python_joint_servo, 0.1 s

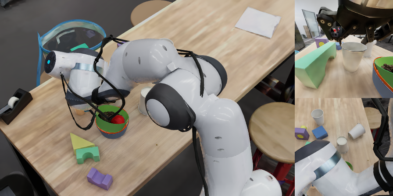R joints -3 26 17 -101 -52 105 128, 625 -32 85, -1 -68 -73, -100 0 1, 77. Camera -187 394 1130, 52 -35 -78, -56 -83 0
arm.servo_j([-0.050, 0.448, 0.297, -1.762, -0.902, 1.831, 2.226])
arm.gripper.move(0.077)

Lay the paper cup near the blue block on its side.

arm.servo_j([-0.051, 0.468, 0.297, -1.749, -0.897, 1.838, 2.230])
